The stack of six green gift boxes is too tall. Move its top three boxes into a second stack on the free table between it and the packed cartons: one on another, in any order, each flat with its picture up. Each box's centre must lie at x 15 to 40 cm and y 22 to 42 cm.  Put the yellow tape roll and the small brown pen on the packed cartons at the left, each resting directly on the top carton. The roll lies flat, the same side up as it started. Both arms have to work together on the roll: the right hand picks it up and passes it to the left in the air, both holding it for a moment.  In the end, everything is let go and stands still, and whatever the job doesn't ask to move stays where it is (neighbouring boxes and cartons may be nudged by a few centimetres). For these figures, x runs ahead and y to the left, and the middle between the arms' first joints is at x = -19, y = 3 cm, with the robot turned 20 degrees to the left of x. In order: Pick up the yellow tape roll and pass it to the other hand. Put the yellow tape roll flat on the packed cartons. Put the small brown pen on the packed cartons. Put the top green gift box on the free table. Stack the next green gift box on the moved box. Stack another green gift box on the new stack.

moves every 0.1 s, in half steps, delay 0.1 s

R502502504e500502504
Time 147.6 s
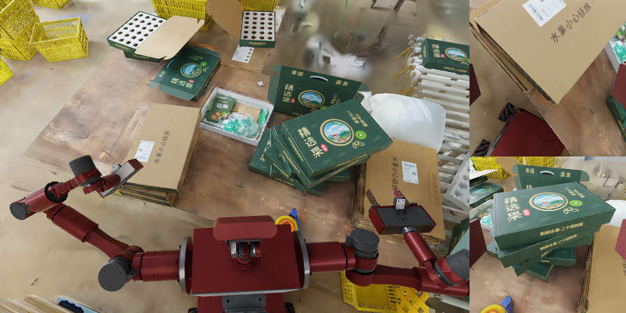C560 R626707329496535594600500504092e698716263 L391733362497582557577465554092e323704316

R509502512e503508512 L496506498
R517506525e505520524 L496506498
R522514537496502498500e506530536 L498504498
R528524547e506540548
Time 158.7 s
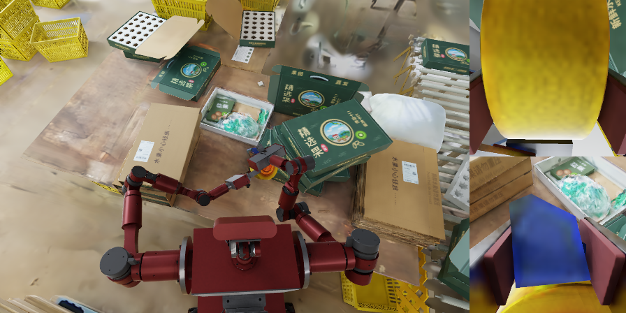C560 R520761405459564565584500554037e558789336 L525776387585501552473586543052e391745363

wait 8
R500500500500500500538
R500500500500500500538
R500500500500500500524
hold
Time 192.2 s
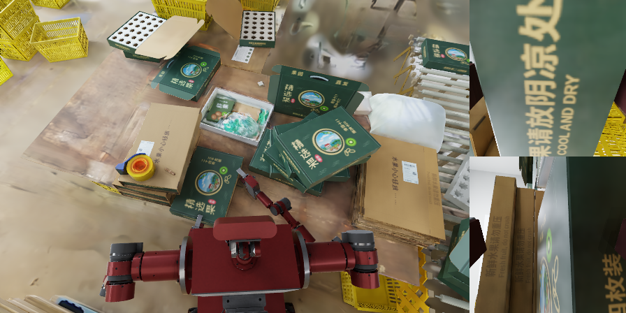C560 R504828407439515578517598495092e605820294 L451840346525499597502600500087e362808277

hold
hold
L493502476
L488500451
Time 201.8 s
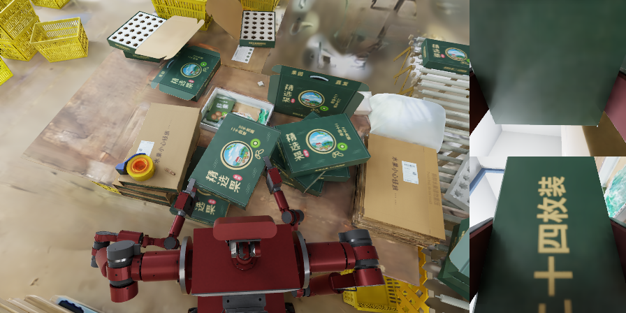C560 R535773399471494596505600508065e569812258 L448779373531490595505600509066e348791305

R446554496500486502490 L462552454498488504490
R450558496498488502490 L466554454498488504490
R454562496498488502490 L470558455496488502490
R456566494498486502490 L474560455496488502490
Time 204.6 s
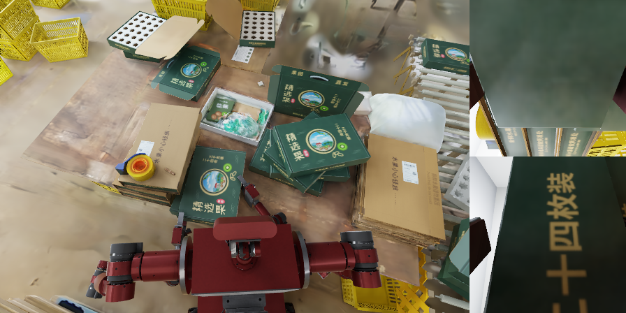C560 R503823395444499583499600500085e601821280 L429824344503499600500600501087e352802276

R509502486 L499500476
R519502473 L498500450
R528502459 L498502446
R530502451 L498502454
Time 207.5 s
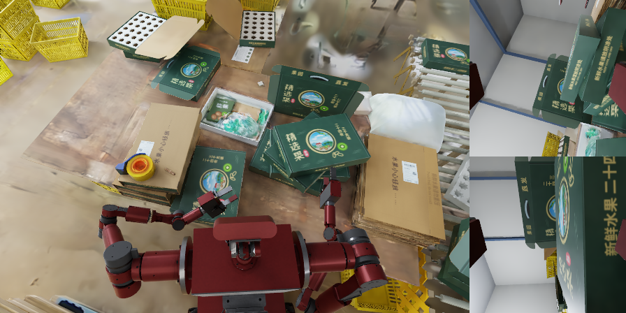C560 R615772381524504597498600496092e571808246 L499776360588480543526596492087e357776333

R620510555506540498500 L592488590498516506500
R584528542504528498500 L596494594496512508500
R549540526502516500500 L600500597496512508500
R525560515500508500500 L598504592496510508500
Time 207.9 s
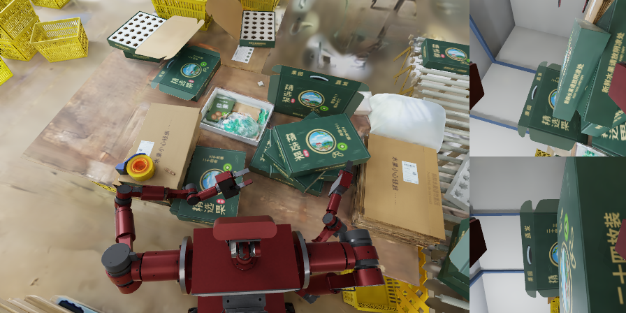C560 R637776391547500588499600500092e563810265 L518775381593486534521597485087e375764351

R510570510 L596506586498508510500e606440553
R504562506 L594508584496508510500
R502546502 L594508584495508512500
R502522500 L587506576498508510500
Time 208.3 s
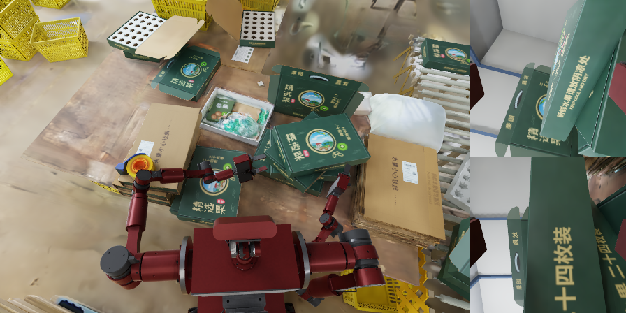C560 R639789393550500587499600500092e567811262 L539777401595494529513597478087e399750362

R500504500 L579506568498506508500
L558506547500506506500
L539502530502504504500
L519502515
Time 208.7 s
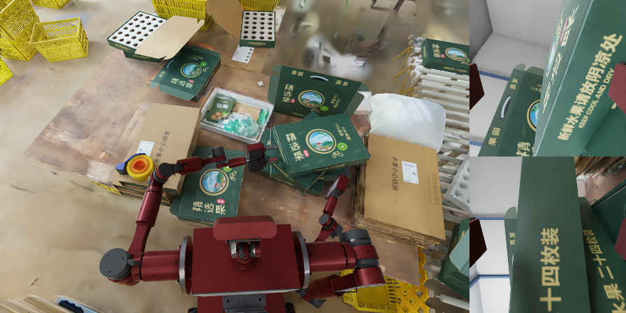C560 R640791393549500587500600500092e568811261 L553779414597499525507597476087e421740364

L506500500
hold
hold
R509500518500500500495
R516500535500500500495
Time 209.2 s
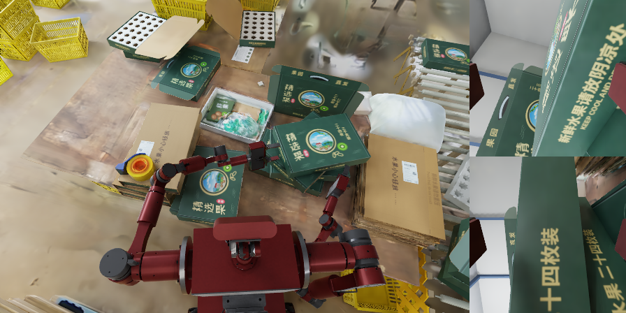C560 R640791393549500587500600500092e568811261 L555779415597500525506597476087e424739364

R522498543
R524498547
R520498539
R517498529
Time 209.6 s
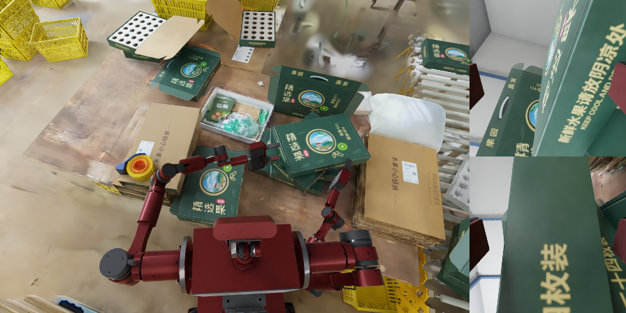C560 R644791402549500587499600501088e571814272 L555779415597500525506597476087e424739364

R513498525
R513498523
R507500512500500500460
R502500502500500500460
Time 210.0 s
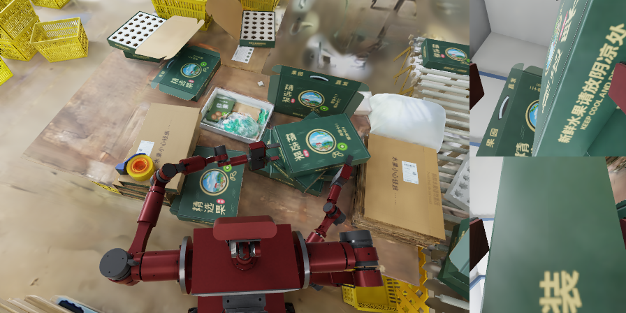C560 R647791407549500587499600500076e574815277 L555779415597500525506597476087e424739364

R500498500500502500460
R500500500500500500460
R500500500502500500460
hold
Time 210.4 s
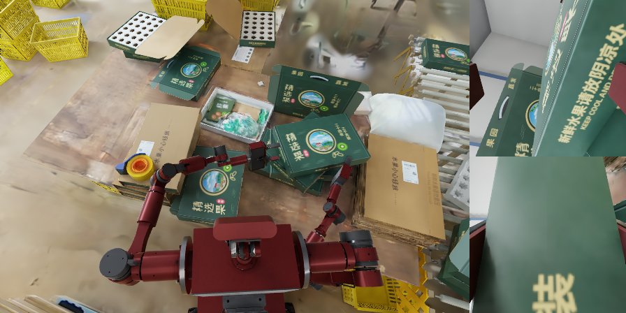C560 R647791408550501587500600500066e573815278 L555779415597500525506597476087e424739364

hold
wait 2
R500494500496500500490
R500486502494500500490
R498470506490500498490
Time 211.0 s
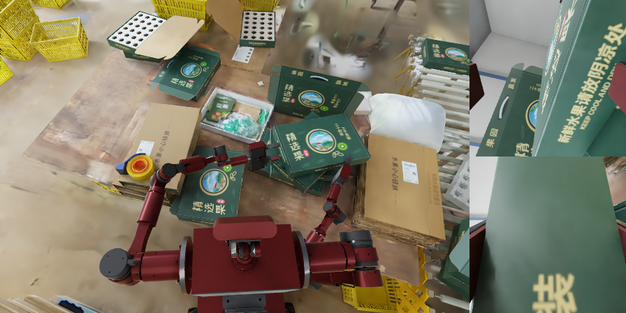C560 R647791408550501587500600499066e573815279 L555779415597500525506597476087e424739364

R498460506484500495490
R498452510482500495490
R497446514482500495490
R497448514482500495490
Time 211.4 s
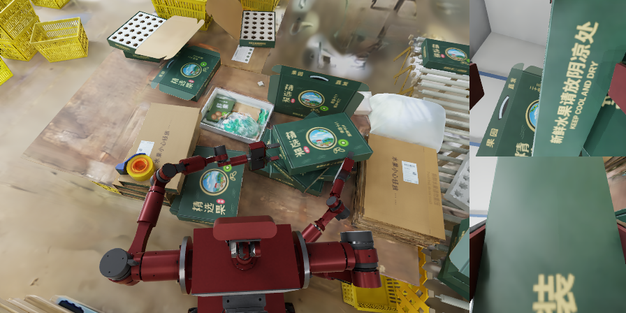C560 R647782409550511586502599486066e566811292 L555779415597500525506597476087e424739364

R497454514484500497490
R497468512488500497490
R498478508492500498490
R500488504
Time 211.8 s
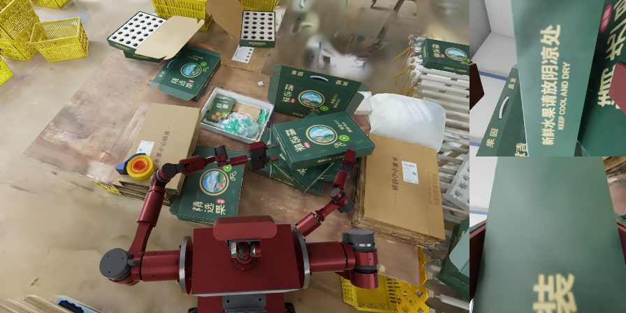C560 R646774412550519584505597475066e562807306 L555779415597500525506597476087e424739364

R500496502
hold
hold
L520502507498498502500
L540502512498494502500
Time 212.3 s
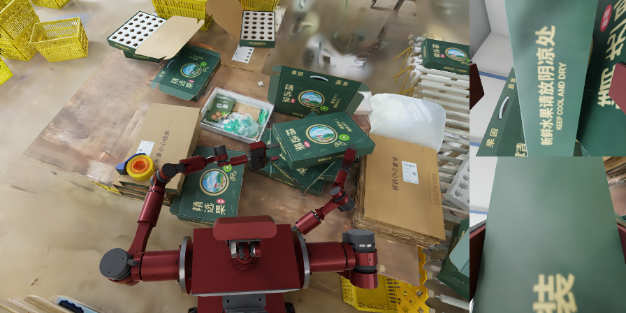C560 R646774412550520584505596474066e562806308 L555779416597500525506597475087e425739364

L542502510
L536502508500498500500
L532502505
L528502505
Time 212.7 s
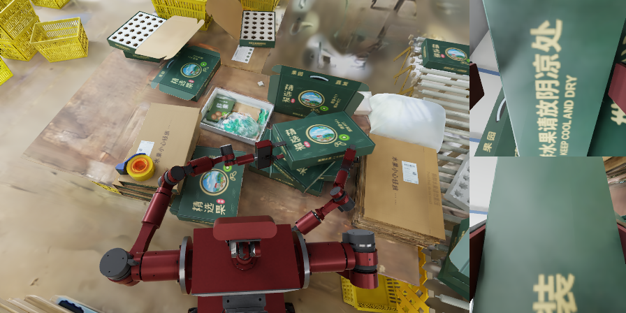C560 R646774412550520584505596474066e562806308 L563779418596501528506597476087e433740361

L516500503500500500460
L504500498500500500460
L500500500500500500460
L500500500500500500460
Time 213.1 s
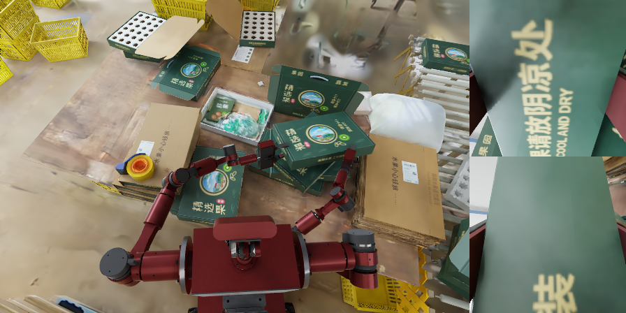C560 R646774412550520584505596474066e562806308 L566780418596502528506597475066e437741360

L500498500500500500460
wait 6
R496484498504500500490 L496480498502500500490
R490468496506500500490 L492462498506500502490
R484462493508500502490 L484456495510498500490
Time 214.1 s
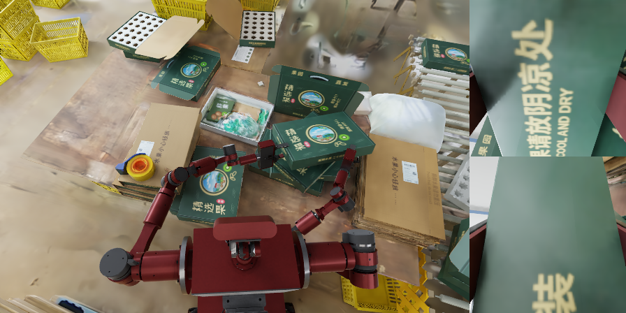C560 R646773412550520584505596474065e562805307 L565778418596503528505597474066e435740361

R478456493510498500490 L478454491512498501490
R456462492510494498490 L453464482512496499490
R434468489510492498490 L433472471512492497490
R416472488510488496490 L414482462510488496490
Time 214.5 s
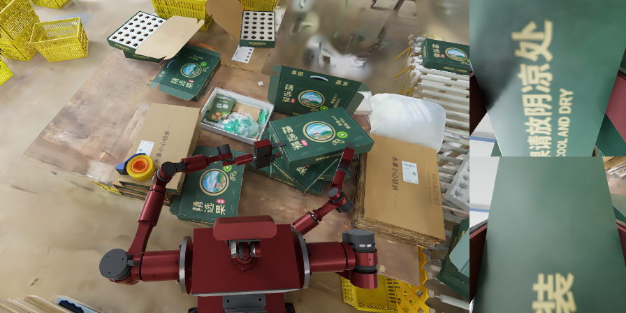C560 R640765410548515586505598480065e559804307 L560771415595501530505598480066e425737364

R404474488512486497490 L402486458512486497490
R400476488510486494490 L400488457510486494490
R402476488510486494490 L400492457510484494490
R404478488510486496490 L402494456510484496490e403596442
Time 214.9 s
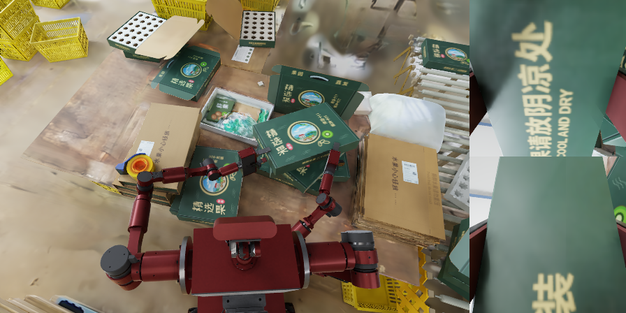C560 R618760408539506592510599489066e550803291 L538768404592495540510599490066e395756360

R405482486510486498490 L406494452508484496490
R405486486510484498490 L406496448508482496490
R405490486508482498490 L408498444508480498490
R402494488508480500490 L409500442508478500490
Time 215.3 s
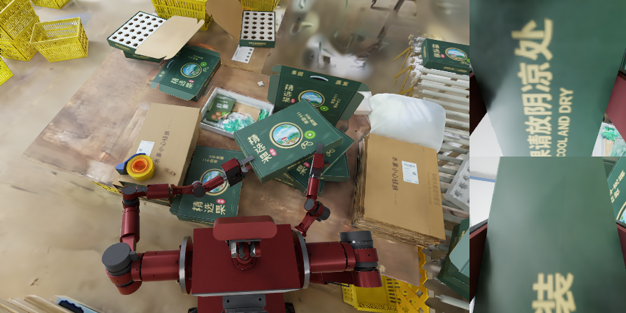C560 R597756405527499596514599497066e546802277 L518767392586490550513599497066e376770349

R402496488508480502490 L409500438508478502490
R400502488508478504490 L413500432508478502490
R398504487508476504490 L413502430508476504490e455556428
R396510487506474504490 L415508426506474504490e466568416
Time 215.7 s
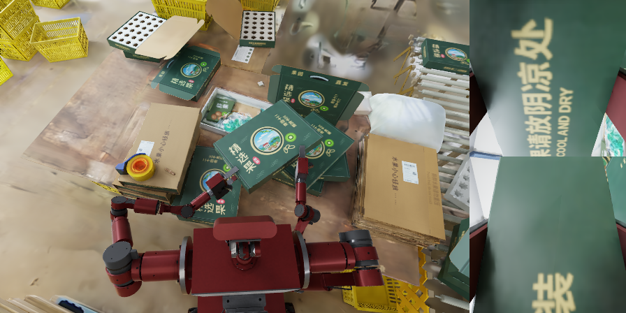C560 R575756403511494599512599505066e549803265 L499767378576488563512599505066e364777338

R394514489504474504490 L419514422506474504490
R400522490504474504490 L429520425504474506490
R406530492504474506490 L437524427504472506490
R418536494500476504490 L451530432502474504490
